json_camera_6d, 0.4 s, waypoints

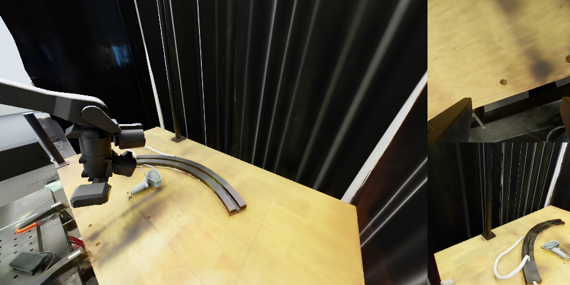R -323 147 393, -25 88 40, 41 47 -78, 51. Camera 421, -2 -87 -49
{"arm": {"position": [-0.323, 0.147, 0.393], "rotation": [0.876, 0.027, 0.482, 0.413, 0.473, -0.778], "gripper": 0.051}}

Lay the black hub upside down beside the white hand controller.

{"arm": {"position": [-0.362, 0.206, 0.300], "rotation": [0.846, 0.460, 0.268, -0.003, 0.508, -0.862], "gripper": 0.051}}
